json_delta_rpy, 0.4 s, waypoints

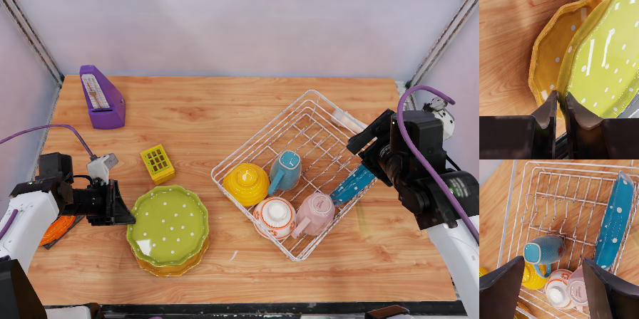R 334 -256 290, 77 -12 -62, -47 -77 -43, 62. L 251 259 89, 28 -58 -77, -12 -81 57, 8. Camera -14 13 891, 47 -2 -88, 0 -100 2

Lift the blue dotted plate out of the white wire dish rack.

{"right": {"position": {"x": -11.6, "y": -29.9, "z": -42.0}, "rotation": {"roll": -7.1, "pitch": 6.0, "yaw": -7.6}}, "left": {"position": {"x": -1.1, "y": -4.2, "z": 12.4}, "rotation": {"roll": -2.4, "pitch": -0.3, "yaw": -1.6}, "grip": 0.00}}
